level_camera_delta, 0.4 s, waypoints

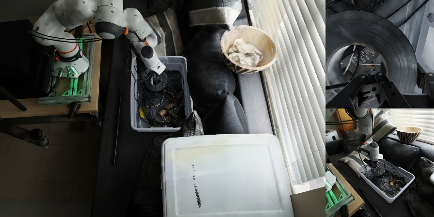R -54 1298 932, 10 95 28, -8 -27 96, 43. Camera 1128, -1 89 45, 100 1 0

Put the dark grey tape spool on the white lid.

R500412486488503500460
